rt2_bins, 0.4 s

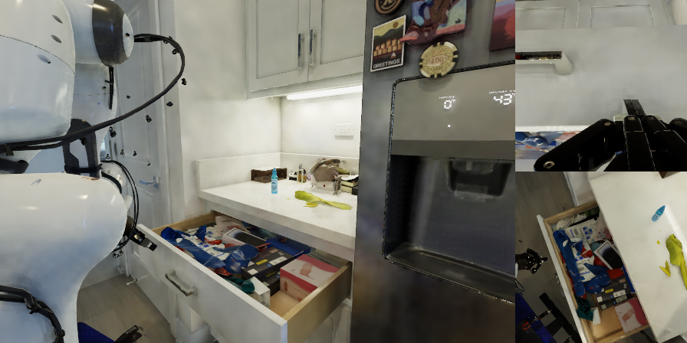R 443 295 -87, 62 -25 -74, 36 93 -1, 1. Camera -112 -374 293, 89 43 -16, 44 -90 0

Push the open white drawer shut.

0 130 124 109 128 128 128 251
